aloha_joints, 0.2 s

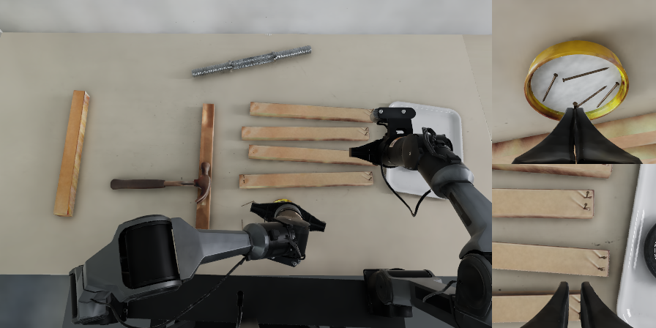R joints -1 82 -40 3 31 -2, 295 -307 108, 36 -1 -93, -2 -100 0, 9. L joints -78 119 -75 35 44 95, 178 -95 40, 41 -8 -91, 28 96 5, 0. Camera 1 4 851, 34 -1 -94, -2 -100 0
[-1.365, 2.074, -1.309, 0.618, 0.769, 1.654, 0.00, -0.009, 1.430, -0.700, 0.053, 0.535, -0.039, 0.09]

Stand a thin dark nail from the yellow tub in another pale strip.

[-1.369, 2.058, -1.320, 0.619, 0.770, 1.650, 0.00, -0.009, 1.430, -0.700, 0.053, 0.535, -0.039, 0.08]
